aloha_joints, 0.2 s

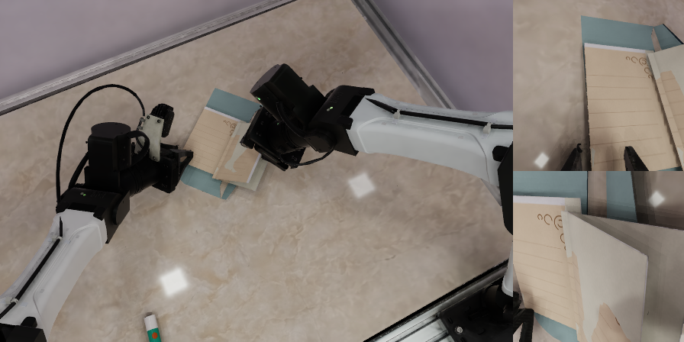R joints 28 117 83 -26 -7 80, 432 -150 66, 38 33 -86, -67 -55 -50, 46. L joints -33 150 115 -8 25 2, 500 -21 21, 32 -72 -62, -78 -57 25, 32. Camera 147 1 766, 32 -17 -93, -45 -90 1
[-0.581, 2.612, 2.007, -0.145, 0.430, 0.031, 0.33, 0.490, 2.042, 1.452, -0.447, -0.118, 1.393, 0.48]

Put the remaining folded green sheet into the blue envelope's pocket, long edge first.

[-0.581, 2.612, 2.007, -0.145, 0.430, 0.031, 0.33, 0.503, 2.178, 1.654, -0.777, -0.061, 1.370, 0.48]
